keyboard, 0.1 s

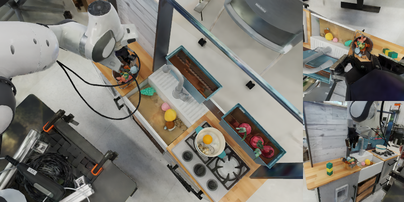R -114 898 448, 13 99 -4, -86 13 49, 50. Camera 1064, 0 96 29, 100 0 0

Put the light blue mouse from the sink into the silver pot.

> s1 x1
